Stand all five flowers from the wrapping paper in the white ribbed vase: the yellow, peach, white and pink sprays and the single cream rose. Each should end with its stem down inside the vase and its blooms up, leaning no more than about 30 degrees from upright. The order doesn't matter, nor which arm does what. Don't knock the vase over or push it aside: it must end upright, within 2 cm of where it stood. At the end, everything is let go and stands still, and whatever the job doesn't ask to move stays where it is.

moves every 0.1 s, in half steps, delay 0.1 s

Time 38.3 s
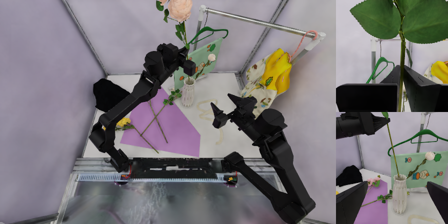C560 R550617330451511587587501549086 L520593378566482573575501433002

L500530500
L500528500
L499518498
L501518502
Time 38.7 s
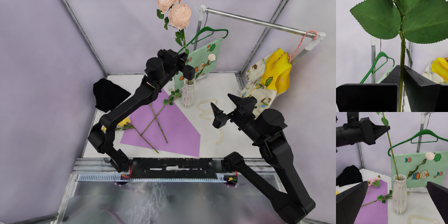C560 R550617330451511587587501549086 L520598378566482573575501433002

L503522505
L505528506
L505530506
L505530506498500501498
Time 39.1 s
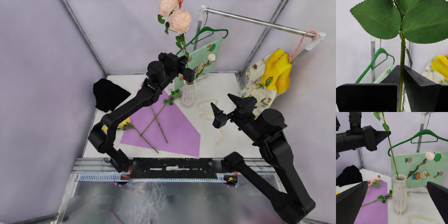C560 R550617330451511587587501549086 L520603379566482573575501433002

L506530508
L506530508
L506528508498500501498
L508530507
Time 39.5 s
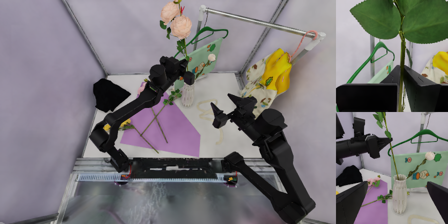C560 R550617330451511587587501549086 L521608380566483573575501433002

L507526510497498503498
L509530509
L507528510497500503498
L508528507
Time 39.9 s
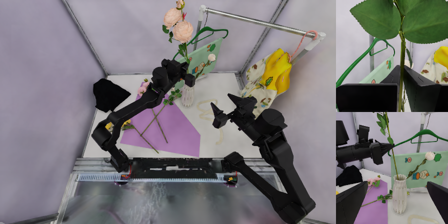C560 R550617330451511587587501549086 L523613382566486574575501434002

L509530509496500502498
L505518506
L505520506496500502498
L507522506497500503498
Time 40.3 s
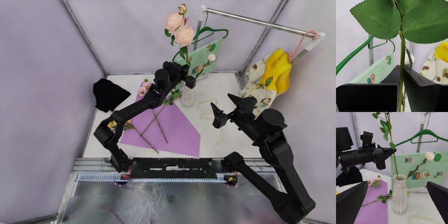C560 R550617330451511587587501549086 L524618383566488574575501434002

L508530507
L509530509497500503498
L510530508496500506498
L510528508
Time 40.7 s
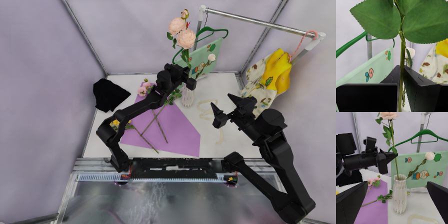C560 R550617330451511587587501549086 L526624385566492574575501434002

L509528509497500503498
L506518504
L506518504497500503498
L511522506496502506498
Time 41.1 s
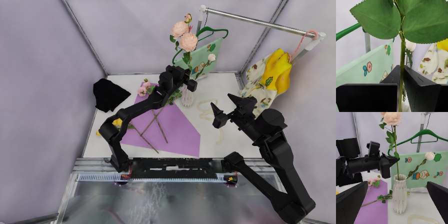C560 R550617330451511587587501549086 L527628386567494574575502433002

L515528508497502508498
L513524509497500508498
L514524507497500508498
L514524507497500508498
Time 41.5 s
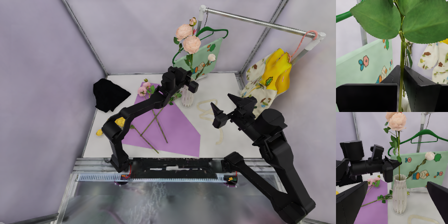C560 R550617330451511587587501549086 L530633387568499574574504433002

L512524508497500508498
L508516503
L508516503498502505498
L507518506499502507498
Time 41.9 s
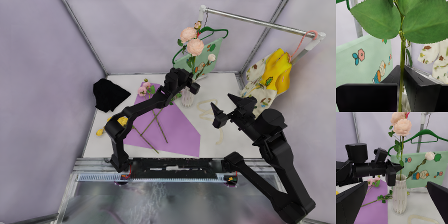C560 R550617330451511587587501549086 L532637388568503574573506432002

L507518506499500507498
L508518503496500506498
L508516503498500505498
L506514504498500505498
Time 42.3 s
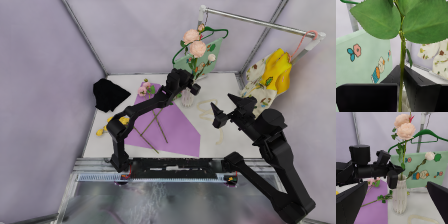C560 R550617330451511587587501549086 L533641388568508573572509431002

L506512504498502505498
L504512505
L505510502500500504498
L505510502
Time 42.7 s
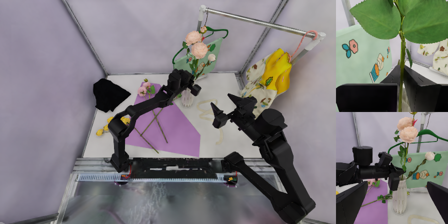C560 R550617330451511587587501549086 L535644389568511572571510431002

L504508500499500503498
L503510503497500503498
L502506504
L503506503499500503498
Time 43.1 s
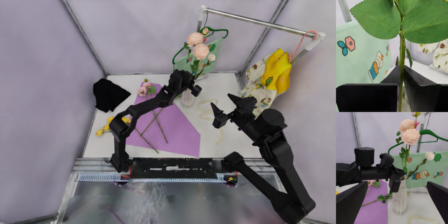C560 R550617330451511587587501549086 L535645389568513572571511431002

L503508503
L503508501499502503498
L501508502500500504498
L504508500500500504498
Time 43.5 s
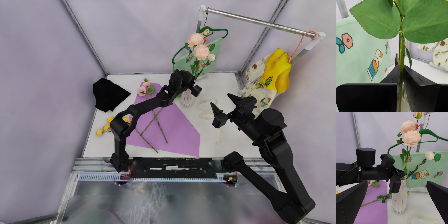C560 R550617330451511587587501549086 L536647389568515572571512430002

L503508503
L501506502499500503498
hold
hold
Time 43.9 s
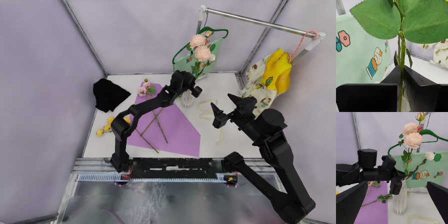C560 R550617330451511587587501549086 L536649389568517571570514430002

hold
hold
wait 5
L501502502500500500536
L500502500500500500536
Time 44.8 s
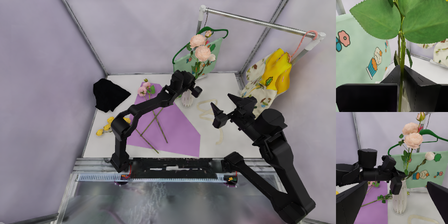C560 R550617330451511587587501549086 L536649389568517571570514430006

L500502500498500501528
L500502500498500501506
hold
hold
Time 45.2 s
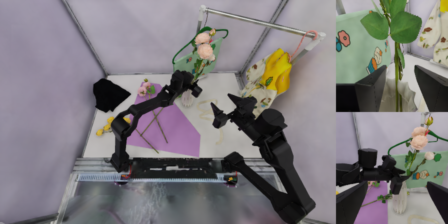C560 R550617330451511587587501549086 L536648390568517571570514430037

hold
hold
hold
L493502494
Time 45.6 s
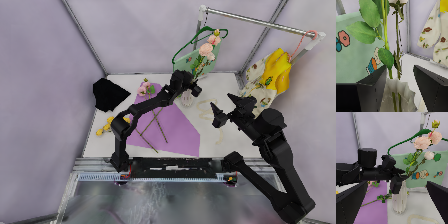C560 R550617330451511587587501549086 L536648390568517571570514430037

L487500486
L483498482
L481496478
L487500486
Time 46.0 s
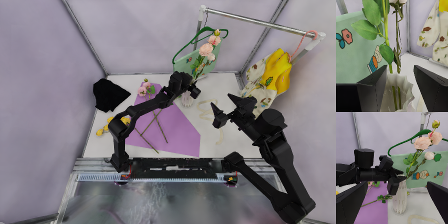C560 R550617330451511587587501549086 L534649387568517571570514430037

L476484478
L468468464
L450454448
L442446437
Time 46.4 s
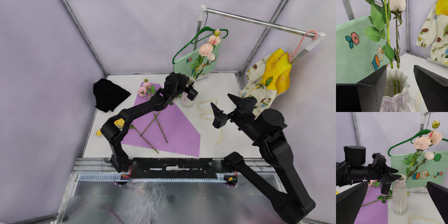C560 R550617330451511587587501549086 L528644381568517571570514430037

L451454446
L463464462
L483484482
L493494494
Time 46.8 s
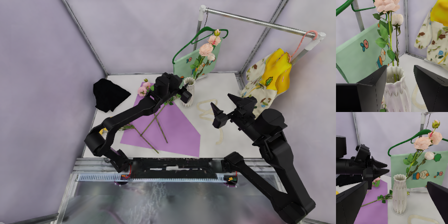C560 R550617330451511587587501549086 L519635372568517571570514430037

hold
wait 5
L499502503498500501500
L496518511490498502500
L490538520481492502500
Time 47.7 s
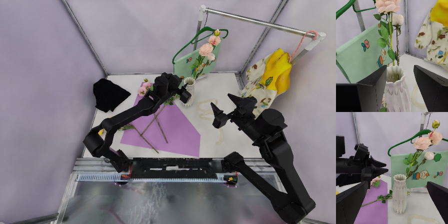C560 R550617330451511587587501549086 L519636372568518572570513430037

L483560530469488505500
L475576536461486507500
L464588541455480508500
L454600539449474508500
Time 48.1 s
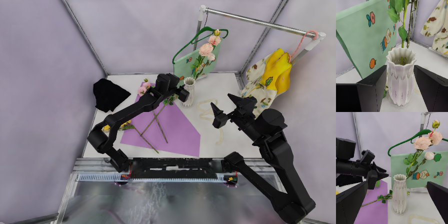C560 R550617330451511587587501549086 L514649378560536571576501435037

L443608535442470509500
L431612528438466509500
L424608517438462509500
L417606507438458509500
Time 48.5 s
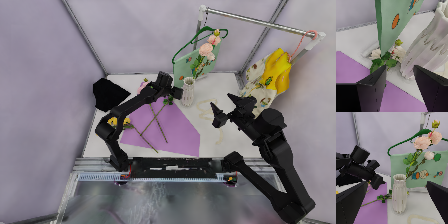C560 R550617330451511587587501549086 L502670384541567562589485457037

L414600496439456511500
L413590488441454512500
L415580478443454511500
L419566472448454511500
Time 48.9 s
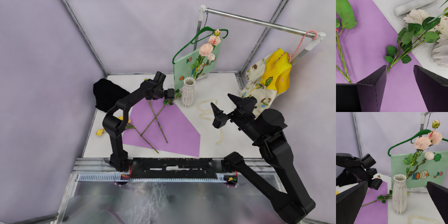C560 R550617330451511587587501549086 L485688382519591538598482495037

L426554468453456513500
L432542468459460512500
L444532469465466510500
L454522473471472509500
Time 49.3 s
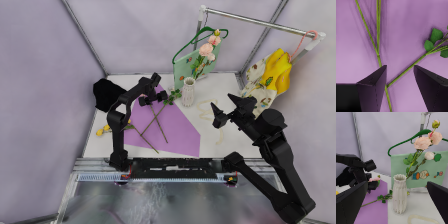C560 R550617330451511587587501549086 L471698376503599511596494528037

L468514478479480507500
L481508487489488505500
L494502496496496502500
hold
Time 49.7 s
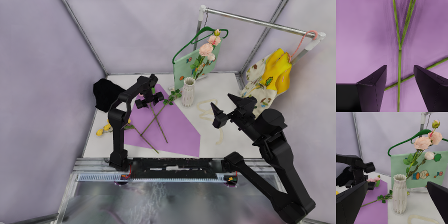C560 R550617330451511587587501549086 L465701372498600499592502540037

hold
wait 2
L500504500500500500487
L501506497500500500487
L500510496
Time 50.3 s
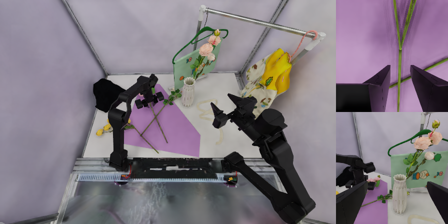C560 R550617330451511587587501549086 L465701372498600499592502540024

L503510497
L501508497
L503508497
L502508495
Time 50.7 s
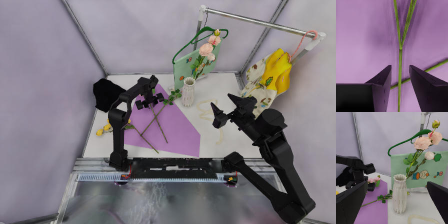C560 R550617330451511587587501549086 L465703372498600498592503539024

L502508495
L503508497
L503508497
L502508495
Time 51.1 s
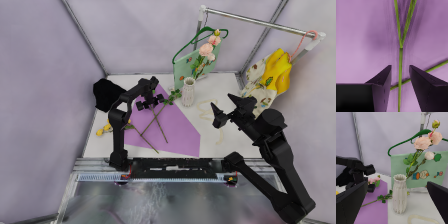C560 R550617330451511587587501549086 L466704371498600498592502539024

L502510495
L501506497
L501506497
L500506500
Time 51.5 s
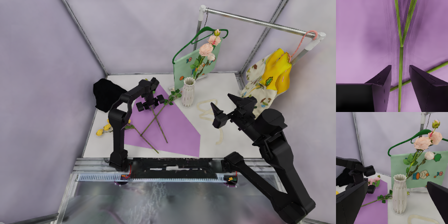C560 R550617330451511587587501549086 L466706370498600499592502539024

L500510500
L500510500
L501510497
L499510498
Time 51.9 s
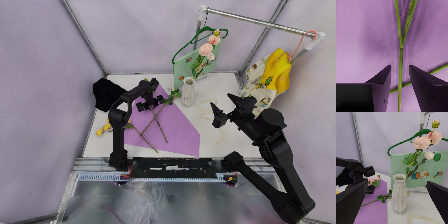C560 R550617330451511587587501549086 L466707370498600499592502539024

L499510498
L500510500
L500510500
L500510500
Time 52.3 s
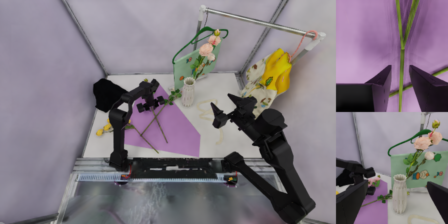C560 R550617330451511587587501549086 L466709370498600499592502539024

L500510500
L500510500
L499510498
L500506500
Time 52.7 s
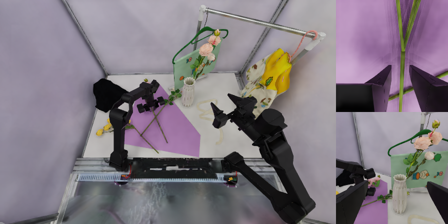C560 R550617330451511587587501549086 L466711370498600499592502539024

L500508500
L500508500
L499508498
L499508498
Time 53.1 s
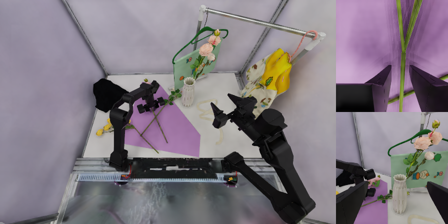C560 R550617330451511587587501549086 L466712370498600499592502539024

L499508498
L500508500
L500500500
hold
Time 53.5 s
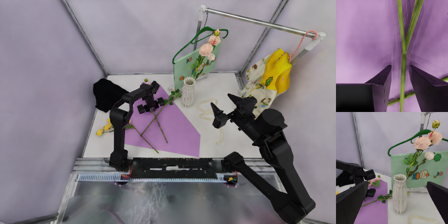C560 R550617330451511587587501549086 L466713370498600499592502539024

hold
hold
L500494500
L500486500
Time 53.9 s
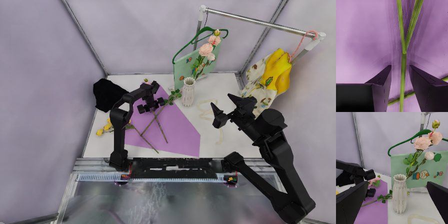C560 R550617330451511587587501549086 L466713370498600499592502539024

L500488500502500499476
L500494500502500499476
L500498500500500500490
hold
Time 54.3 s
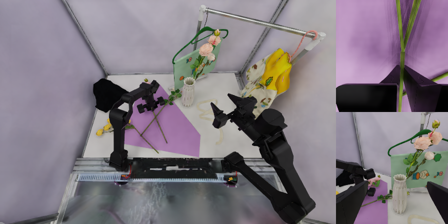C560 R550617330451511587587501549086 L466711370498600499592502539002

hold
hold
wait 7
L500492500
L500486500
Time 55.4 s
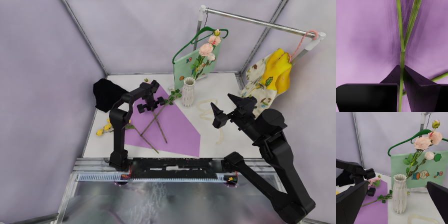C560 R550617330451511587587501549086 L466711370498600499592502539002

L503466501502500499498
L505452502504502498498
L512432501510504498498
L519420502515506495498
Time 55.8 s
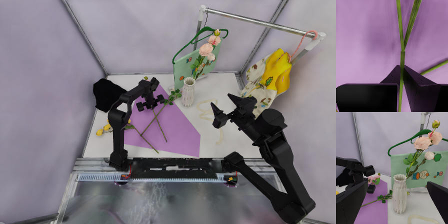C560 R550617330451511587587501549086 L467704370499600501592501539002

L529402504523508492498
L536394506526510490498
L542388505533512489498
L545390506535512490498
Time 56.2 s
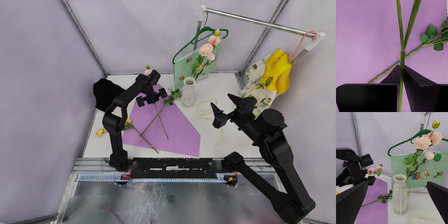C560 R550617330451511587587501549086 L473684371505599516594490533002

L545390506535512490498
L544390504536514488498
L544388504536514488498
L544392504537514489498
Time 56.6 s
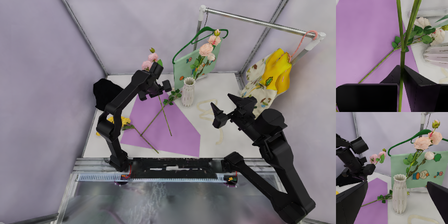C560 R550617330451511587587501549086 L482662372515591539595476520002

L544394504537514489498
L543396502537516489498
L543396502537516489498
L540396501535516490498
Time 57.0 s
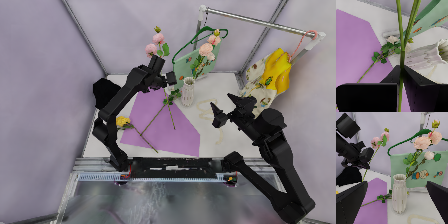C560 R550617330451511587587501549086 L491642373527577558594466502002

L540396501537514489498
L539396499537514489498
L540396497538514491498
L542398496537516494498
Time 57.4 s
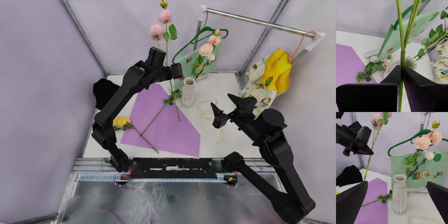C560 R550617330451511587587501549086 L500621373539558572590461483002

L539400498539514493498
L537404498539514493498
L535414499537512494498
L534416497538514496498
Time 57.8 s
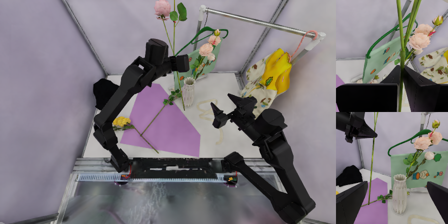C560 R550617330451511587587501549086 L508602373549536580586464463002

L532430503539512498498
L531438505540512497498
L528450507539510498498
L525456506539510499498
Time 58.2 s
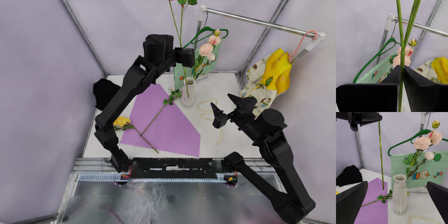C560 R550617330451511587587501549086 L514589375556513582581474448002

L521466508540510501498
L518474509540510501498
L512482508533508500498
L509488505529506500498
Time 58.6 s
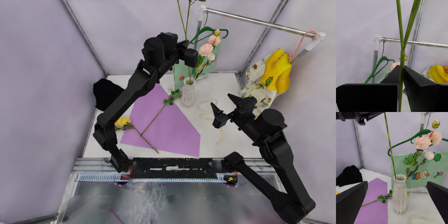C560 R550617330451511587587501549086 L518583377562491578577489437002

L505494502521504501498
L503496501516504501498
L503498501511502499498
L502498499507502501498
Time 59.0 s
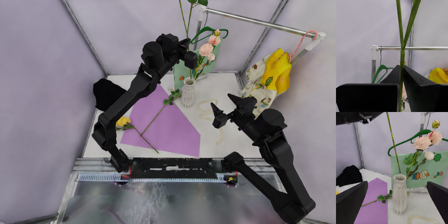C560 R550617330451511587587501549086 L519582377565481574575498434002

hold
hold
hold
hold
